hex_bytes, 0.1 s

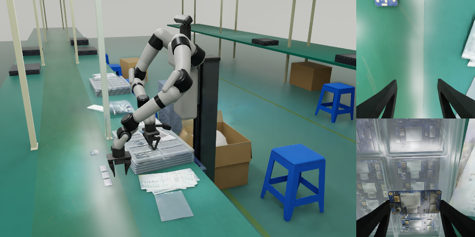R -136 731 1582, 7 100 4, 40 1 -92, 60. L -263 747 1319, 0 100 -1, 94 0 33, 49. Base. Camera 853, 0 34 94, 100 0 0

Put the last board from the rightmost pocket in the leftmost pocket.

7EE7F9860810809802651800800800800800800726800800800
